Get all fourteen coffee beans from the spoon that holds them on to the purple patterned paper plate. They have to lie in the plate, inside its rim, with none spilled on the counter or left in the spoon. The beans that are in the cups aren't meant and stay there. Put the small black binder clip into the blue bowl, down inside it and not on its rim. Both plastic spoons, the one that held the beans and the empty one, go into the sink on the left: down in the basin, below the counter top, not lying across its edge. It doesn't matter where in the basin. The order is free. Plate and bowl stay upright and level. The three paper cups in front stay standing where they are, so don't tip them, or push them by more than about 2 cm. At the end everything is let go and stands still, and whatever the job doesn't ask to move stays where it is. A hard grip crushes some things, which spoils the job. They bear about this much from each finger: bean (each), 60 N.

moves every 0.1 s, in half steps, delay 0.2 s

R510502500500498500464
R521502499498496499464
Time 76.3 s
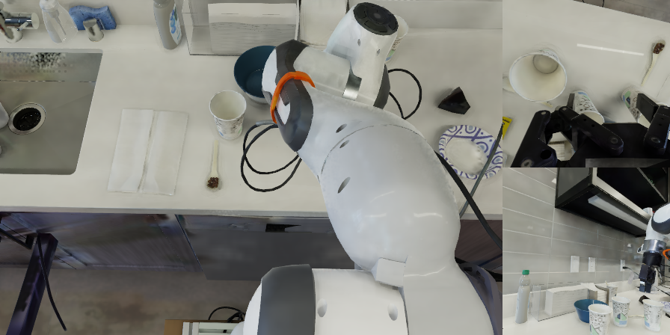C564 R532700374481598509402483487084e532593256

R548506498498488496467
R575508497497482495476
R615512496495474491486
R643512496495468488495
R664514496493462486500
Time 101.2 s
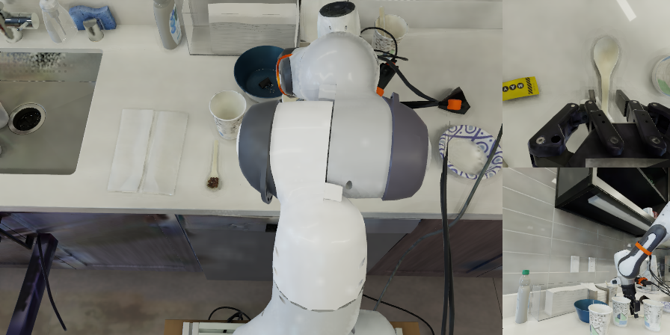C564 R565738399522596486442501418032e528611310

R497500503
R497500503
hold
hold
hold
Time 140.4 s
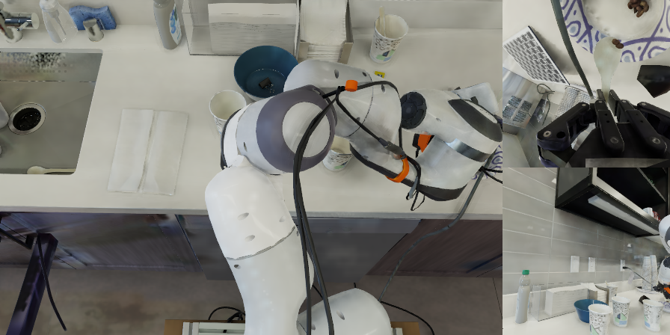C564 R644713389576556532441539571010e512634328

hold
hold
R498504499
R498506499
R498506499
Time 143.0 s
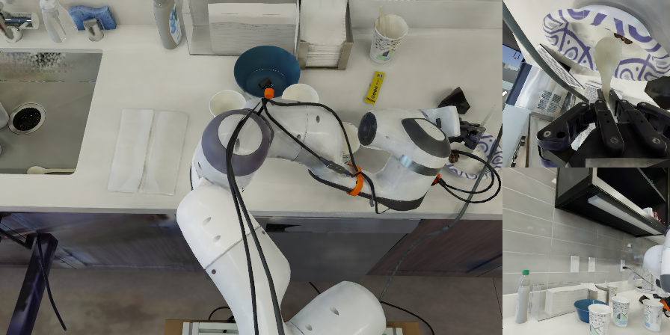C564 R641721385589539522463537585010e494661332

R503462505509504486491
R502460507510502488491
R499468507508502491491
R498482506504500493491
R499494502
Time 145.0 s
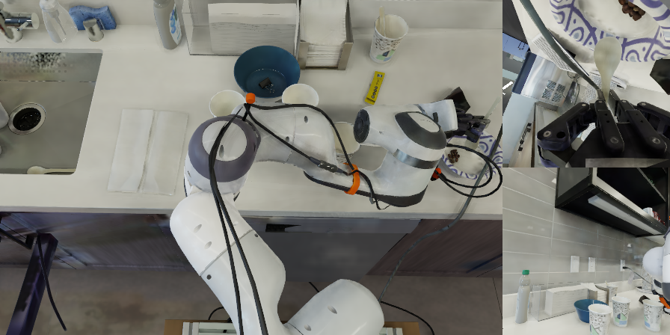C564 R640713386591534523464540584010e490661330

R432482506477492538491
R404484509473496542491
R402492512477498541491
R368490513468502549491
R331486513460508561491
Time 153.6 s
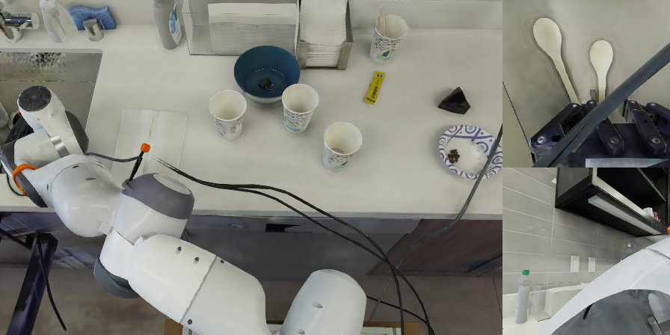C564 R372774398482598514529492595029e459675304

R501486498
R503466497
R504446495
R509414492
R513388487
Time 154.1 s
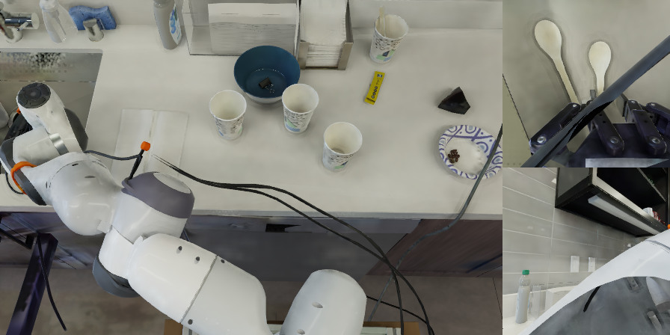C564 R372772398482597513529492596029e459672304

R520364482
R528350482
R535346480
R539350481501502496500
R538372482501504496500
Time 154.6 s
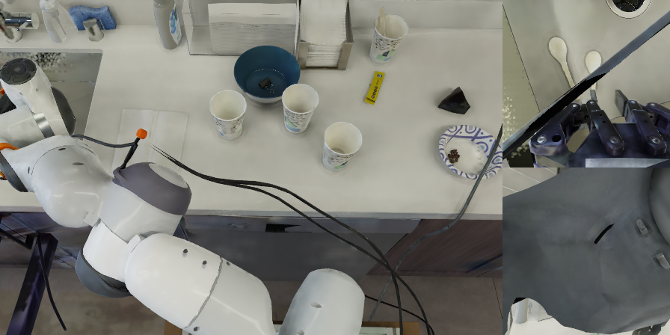C564 R371750397480597512528493596029e460657301

R536392485502504494500
R530424491502504494500
R524450496504504495500
R518476500504504495500
R515492504504504495500
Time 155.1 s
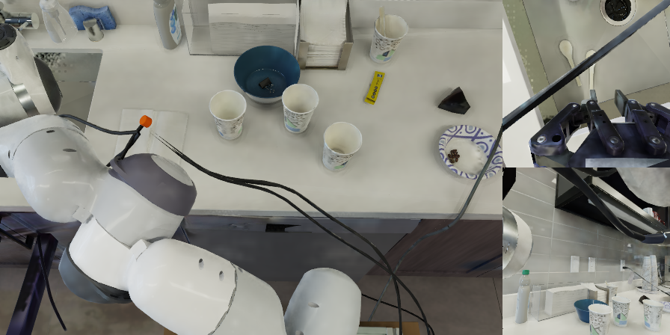C564 R375726394480597511528495596029e463641296

R512498507505504494500
R511498509507504495500
R508496509507504495500
R507496511505504497500
R504496511505504497500
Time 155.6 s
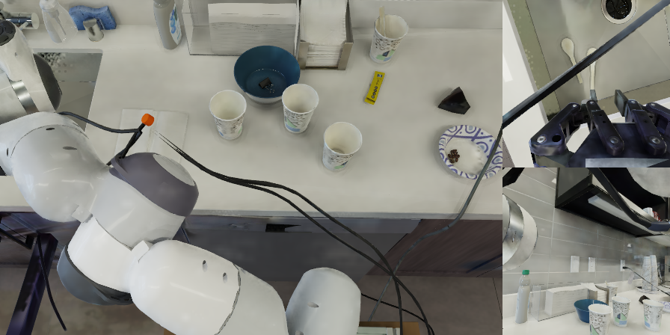C564 R376725393481598510528495596029e464638295

R501498508504504498500
R501500506
R499502504
R497502503
R497502503
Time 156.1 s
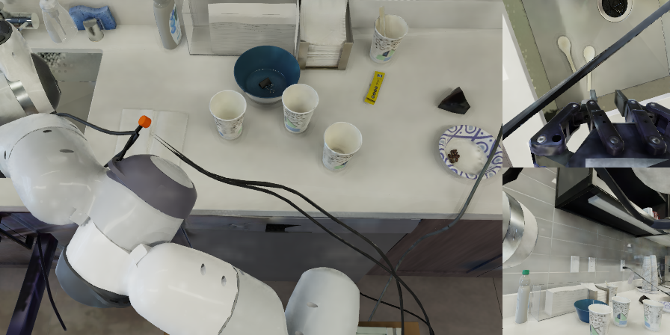C564 R377724394483598512528493596029e463638294

R496502505
R496502505
R496502505
R496502505
R496502505
R496502505
R497502503
R497502503
hold
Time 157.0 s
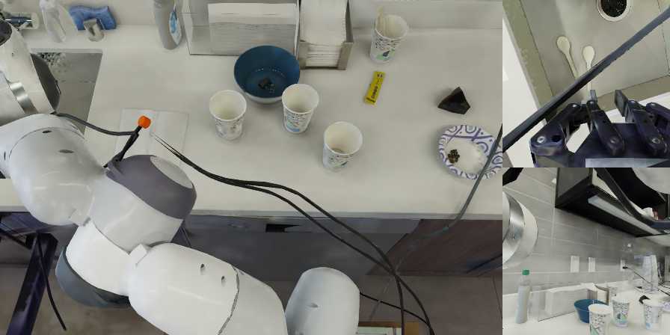C564 R377724394483598513529493595029e463638294

hold
hold
hold
hold
hold
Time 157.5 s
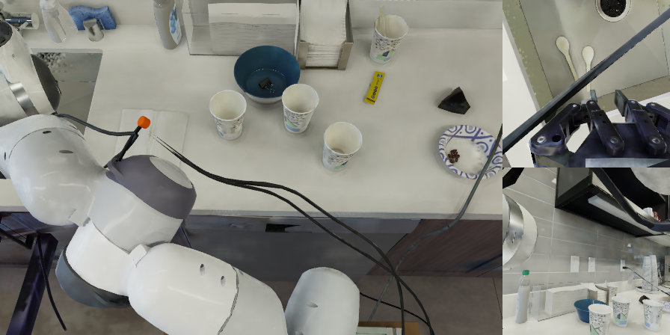C564 R377724395483598513529492595029e463638294

hold
hold
hold
hold
hold
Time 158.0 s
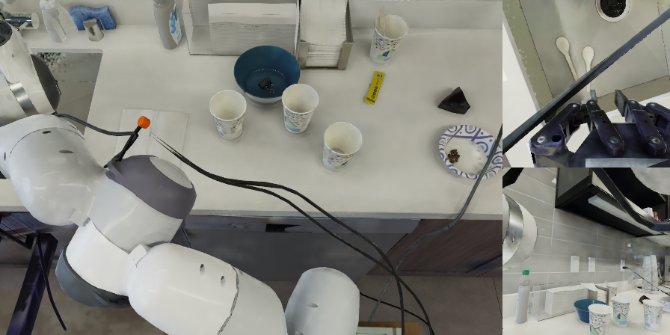C564 R377724395483598513529492595029e463638294

done
